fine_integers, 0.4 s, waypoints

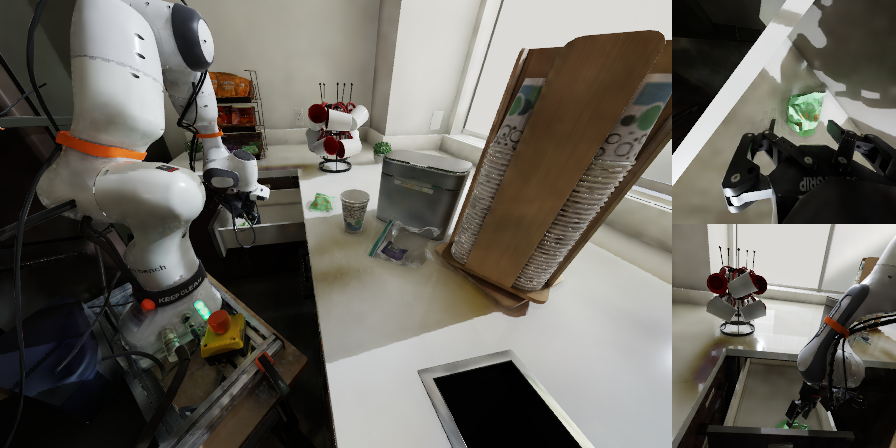R 366 302 -132, 2 30 -95, 3 95 30, 89. Camera -71 -508 412, 68 49 -55, 59 -81 1
36642,30201,-13203,550,30925,4703,8900

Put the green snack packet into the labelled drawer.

40183,22925,2886,-440,31088,4172,8900
